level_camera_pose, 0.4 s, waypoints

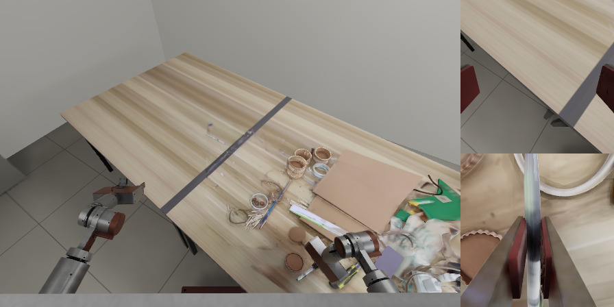R 348 991 225, 4 100 5, 50 3 -86, 8. L -421 801 492, -1 66 75, 100 -1 2, 84. Base. Camera 1042, 0 77 64, 100 1 0
R587748306504600505550503414008 L395700373499566575600499502084 B500500500

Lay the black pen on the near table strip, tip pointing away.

R578751289501600501579500439000
